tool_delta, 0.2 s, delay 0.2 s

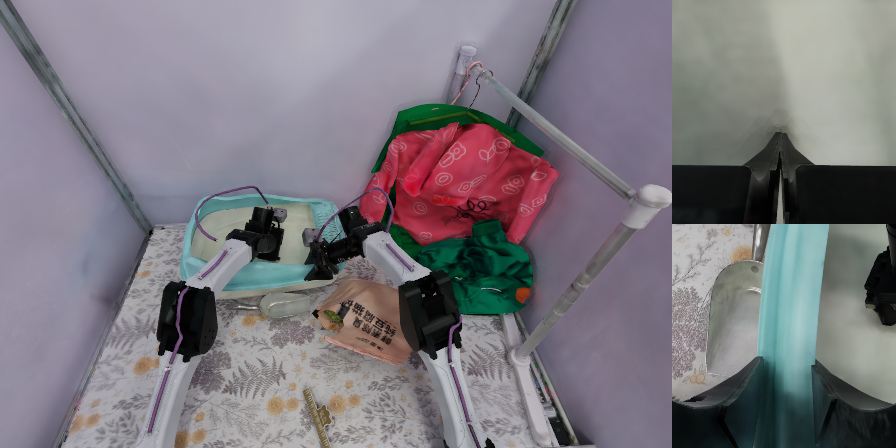R -85 756 512, -91 37 -16, -22 -10 97, 34. L -200 851 642, 16 78 60, 97 0 -25, 0. Camera 873, 0 74 67, 100 1 0

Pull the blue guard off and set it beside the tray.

R542502484498490494466 L471499513501491500501
